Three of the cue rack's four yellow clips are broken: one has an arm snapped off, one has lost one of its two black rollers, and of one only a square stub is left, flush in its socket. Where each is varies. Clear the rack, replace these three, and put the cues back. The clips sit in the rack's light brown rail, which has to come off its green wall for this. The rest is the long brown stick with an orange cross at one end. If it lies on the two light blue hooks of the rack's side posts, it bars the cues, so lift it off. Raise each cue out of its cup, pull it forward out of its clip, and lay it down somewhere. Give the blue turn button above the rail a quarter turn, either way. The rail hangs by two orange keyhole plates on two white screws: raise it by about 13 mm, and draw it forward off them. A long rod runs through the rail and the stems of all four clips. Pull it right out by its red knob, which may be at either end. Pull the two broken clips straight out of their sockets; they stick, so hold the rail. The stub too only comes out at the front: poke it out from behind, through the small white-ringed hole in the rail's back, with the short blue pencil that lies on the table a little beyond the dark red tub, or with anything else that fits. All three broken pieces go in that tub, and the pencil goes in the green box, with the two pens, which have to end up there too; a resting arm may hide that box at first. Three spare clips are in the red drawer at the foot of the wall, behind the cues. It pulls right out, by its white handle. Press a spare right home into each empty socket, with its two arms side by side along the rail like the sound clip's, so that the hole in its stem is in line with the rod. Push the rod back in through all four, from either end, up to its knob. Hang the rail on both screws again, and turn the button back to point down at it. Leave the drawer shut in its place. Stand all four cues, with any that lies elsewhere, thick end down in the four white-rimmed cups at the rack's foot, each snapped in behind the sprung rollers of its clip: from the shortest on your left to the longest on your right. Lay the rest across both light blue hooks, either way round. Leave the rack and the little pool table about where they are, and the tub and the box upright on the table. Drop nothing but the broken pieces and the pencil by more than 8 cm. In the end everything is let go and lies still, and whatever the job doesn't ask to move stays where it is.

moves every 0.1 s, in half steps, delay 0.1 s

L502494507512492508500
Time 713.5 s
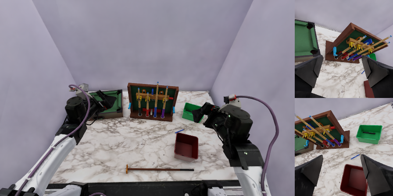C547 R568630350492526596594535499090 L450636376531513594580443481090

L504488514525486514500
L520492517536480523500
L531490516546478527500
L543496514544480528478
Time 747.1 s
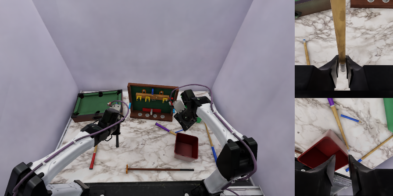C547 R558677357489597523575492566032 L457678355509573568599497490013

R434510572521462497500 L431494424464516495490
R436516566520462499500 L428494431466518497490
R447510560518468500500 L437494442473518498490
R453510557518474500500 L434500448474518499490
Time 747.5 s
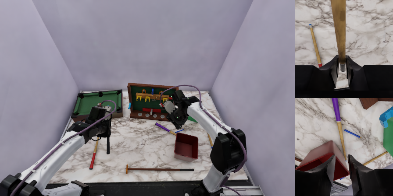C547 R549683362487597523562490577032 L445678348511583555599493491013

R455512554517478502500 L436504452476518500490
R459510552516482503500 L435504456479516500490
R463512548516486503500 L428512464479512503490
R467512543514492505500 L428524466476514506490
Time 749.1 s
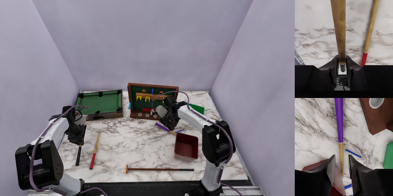C547 R541697368485596523554488583032 L403697341500599514600500501013

R491514511 L479528476475496504490
R491512511 L487524481482496503490
R491512511 L491522486485496502490
R491510511 L492522488486496501490
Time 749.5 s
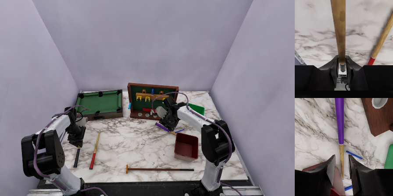C547 R541699368486596522554489583032 L400704341498600504600502503013

R491506511504500501500 L496518489490496499490
R491504511 L499514489494496498490
R491502508 L501514487
R492500506 L502516486
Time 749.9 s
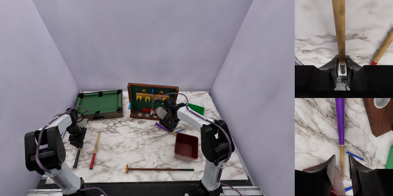C547 R541700367486596522554489583032 L399707341498600500600502503013

R492500506504498501500 L505520486
R493500505 L506522484494498498490
R493498505 L506520481494498498490
R493500505 L507516480493498496490
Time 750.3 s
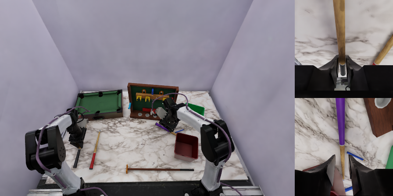C547 R541700367486597522554489583032 L399708341498600500600502504013

R493498508 L506510478494498498490
R493498508 L507508477494500498490
R493496508 L507508477494500498490
R495496506 L507508477494498498490
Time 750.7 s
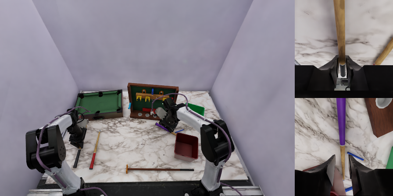C547 R541701367486597522554489584032 L399709342498600500600502504013

R498496506 L507506480494498498490
R499496504 L506500484
R500496503 L504496490
L502496491
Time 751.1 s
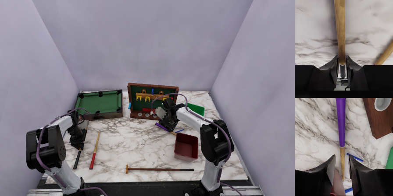C547 R540701368485596523554488584032 L399710340498600499600502504013

L502496491
L502496494
L501496496
L501494498
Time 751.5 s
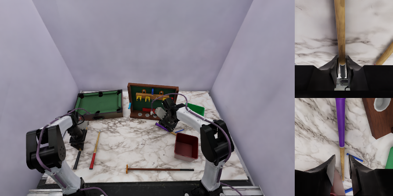C547 R540701368485596523554488584032 L399711339499600498600502504013

L501496498
L501494498
L501496498
L500496500
L502496501
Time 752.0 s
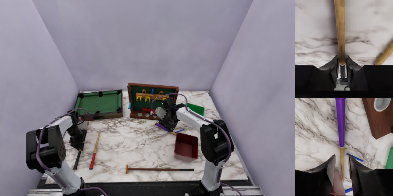C547 R540701368485596523554488584032 L399710339499600498600501505013

hold
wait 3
R498510514503500503500
R498520527507500504500
R498520527509500505500
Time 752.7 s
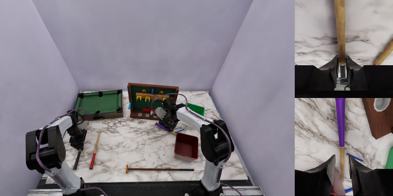C547 R540701368485596524553487584032 L399710339499600498600501505013

R497532521506500502500
R501540514
R502540513
R503540505497502500500
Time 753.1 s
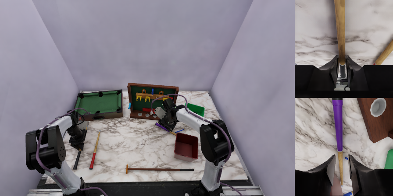C547 R540703370484595527553485583032 L399710339499600498600501505013

R507540501494502498500
R508542497491502498500
R509544492490502496500
R511546491490502496500
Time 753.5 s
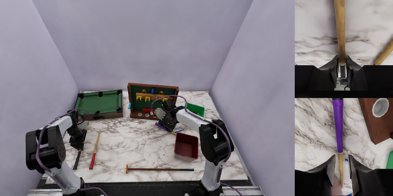C547 R540704370484595527553485583032 L399710339499600498600501505013

R511544491490502496500
R510538495491502498500
R507532498493502499500
R506530502494502498500
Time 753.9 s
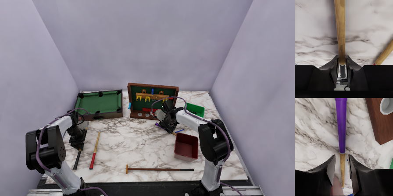C547 R540707368484595525553486584032 L399710339499600498600501505013

R504528501494502498500
R504528501494502498500
R504528501494502498500
R504524501
R504514501
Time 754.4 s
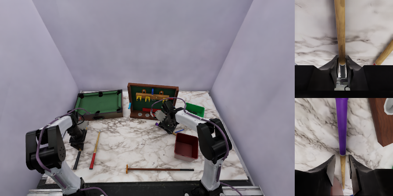C547 R541709368485596523553488584032 L399710339499600498600501505013

R503502503
R500496503
R500496503
R499496504502500501467
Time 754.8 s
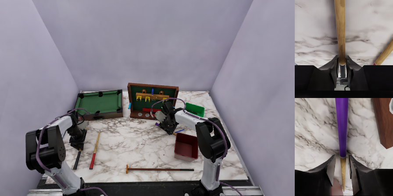C547 R541711368486596522553488584032 L399710339499600498600501505013

R500496506502500501467
R500496503502500501479
R499496502502500501487
R496496502502500501487
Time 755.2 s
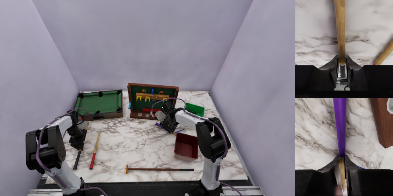C547 R542711368486596523554488583013 L399710339499600498600501505013

R496496502502500501487
R497496500
R497496500
R497496500
R497496500
R497496500
R497496500
R497496500
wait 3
R503484487494490498490
R507472474488482495490
R504464480491474498490
R501456493497472500490
R495456503500470503490
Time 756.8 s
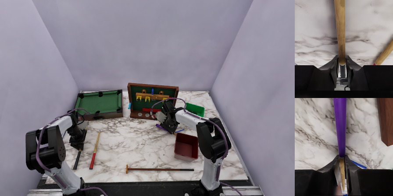C547 R543709366487597519549489587013 L399710339499600498600501505013

R491458508502472504490
R493462505500474503490
R497466500500476503490
R498462496497478503490
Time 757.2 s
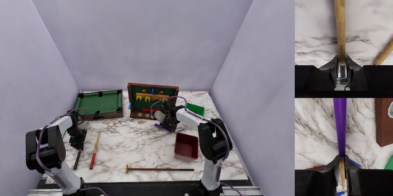C547 R542706367484597519539489591013 L399710339499600498600501505013

R500458494497482503490
R497446492494484500490
R495440485490486499490
R489430482489486498490
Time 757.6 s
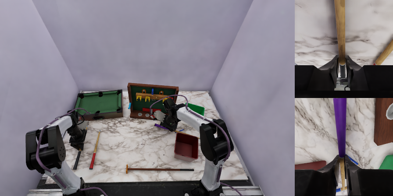C547 R542702367483597517533489594013 L399710339499600498600501505013

R482426479487486499490
R471424475486486498490
R458426472486484498490
R441428467486484498490
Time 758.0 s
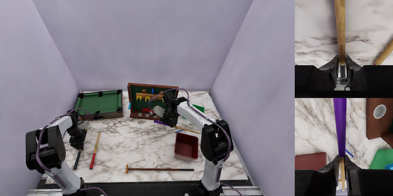C547 R540690368483597516529489595013 L399710339499600498600501505013

R432438462483486495490
R427458459483490495490
R425472455484494494490
R435484456484496494490
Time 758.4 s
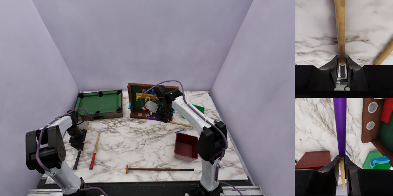C547 R528677367480597516521488597013 L399710339499600498600501505013

R432488459488498495490
R428492466493498496490
R421498465495500496490
R442502473
